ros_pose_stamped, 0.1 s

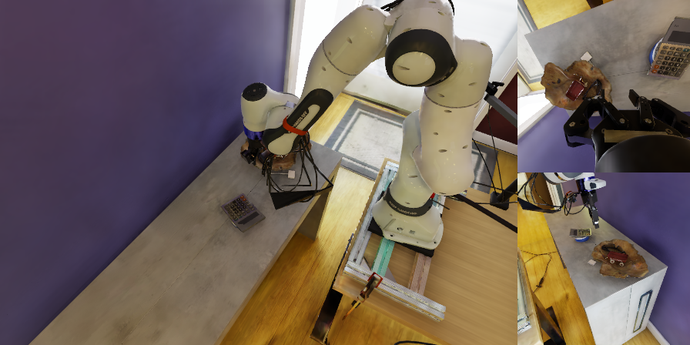R 496 28 155, 5 -16 -99, 32 94 -14, 59. Camera 135 698 1032, 30 -54 -79, -88 -48 0
pose: {position: {x: 0.4962, y: 0.0283, z: 0.1547}, orientation: {x: 0.158, y: 0.984, z: -0.077, w: 0.036}}
gripper: {position: 0.0588}

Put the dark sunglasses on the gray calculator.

pose: {position: {x: 0.5224, y: -0.0274, z: 0.1417}, orientation: {x: 0.352, y: 0.935, z: -0.035, w: 0.011}}
gripper: {position: 0.0591}
